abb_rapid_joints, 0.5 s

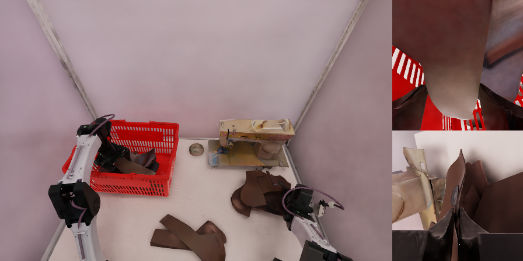R joints -26 72 26 12 7 82, 326 -449 84, 68 -47 -56, -58 13 -81, 4. L joints 4 125 128 -84 3 -60, 430 305 165, 15 -2 -99, 89 -43 14, 61. Camera -68 -22 878, 71 -2 -71, -3 -100 0
T_ROB_R: MoveAbsJ [-25.8,72.3,26.2,12.3,7.0,82.2], vmax, fine, tool0;
T_ROB_R: g_MoveTo 3.8;
T_ROB_L: MoveAbsJ [4.1,124.6,128.2,-84.0,3.3,-59.8], vmax, fine, tool0;
T_ROB_L: g_MoveTo 61.3;

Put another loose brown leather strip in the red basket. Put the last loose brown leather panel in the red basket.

T_ROB_R: g_MoveTo 0.0;
T_ROB_L: MoveAbsJ [3.4,124.9,126.3,-84.4,1.1,-61.2], vmax, fine, tool0;
T_ROB_L: g_MoveTo 46.7;
